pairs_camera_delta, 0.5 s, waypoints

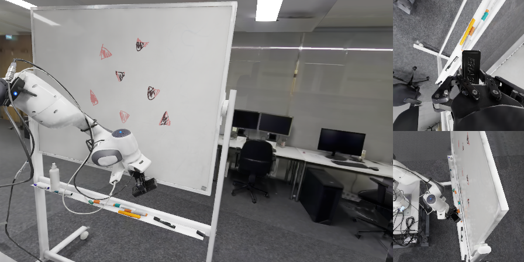R -268 284 901, 11 82 57, -25 -53 81, 52. Camera 702, 11 -97 -20

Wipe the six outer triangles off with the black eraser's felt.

position x=-54 y=-134 z=-30 rotation rx=+10.9 ry=-14.8 rz=-31.3 grip=-40
